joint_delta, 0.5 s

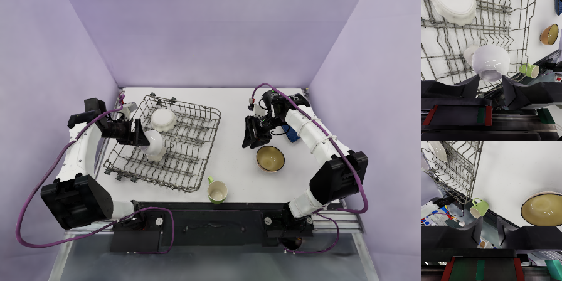R joints 15 93 85 -70 -28 9, 263 -141 195, 5 51 -86, 19 -85 -49, 38. L joints 16 81 71 -63 37 21, 280 290 191, 40 -52 -76, -30 -85 43, 61. Camera -111 12 857, 51 0 -86, 0 -100 0

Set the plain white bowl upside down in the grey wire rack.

R528507403520720465501 L521639624371279613486
